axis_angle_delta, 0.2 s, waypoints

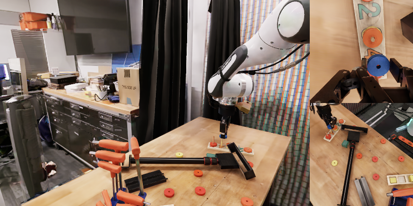R 503 -384 80, 1 -1 -100, -24 97 -2, 36. Camera 153 463 475, 68 -69 -25, -72 -70 -2

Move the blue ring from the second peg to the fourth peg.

position: 0.4 0.3 -0.5; rotation: 0.20 0.23 -0.95 3.3; gripper: 0.0
